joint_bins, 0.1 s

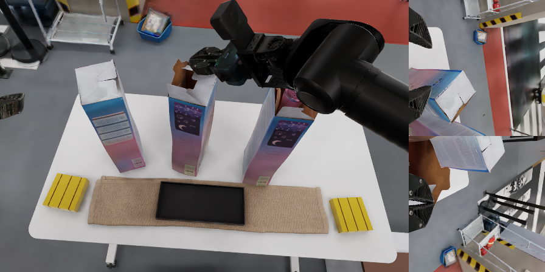R joints 60 -144 -74 -88 -89 31 11, 644 -1 453, 56 62 -55, 82 -51 26, 0. L joints -127 88 -86 -111 117 67 18, 495 351 502, 78 -27 -57, -32 -95 1, 59. Camera 156 2 937, 50 -5 -86, -1 -100 5

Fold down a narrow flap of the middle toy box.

130 131 129 123 129 126 126 0 128 128 128 128 128 128 128 161
